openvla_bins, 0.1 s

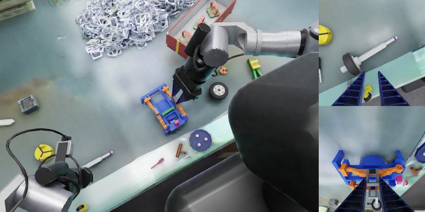R 61 -25 899, -30 50 82, 55 79 -28, 26. L -254 217 783, -1 6 100, 100 -6 2, 29. Camera 918, 0 -35 -94

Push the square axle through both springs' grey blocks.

128 128 128 128 128 128 0 127 128 130 127 130 142 107
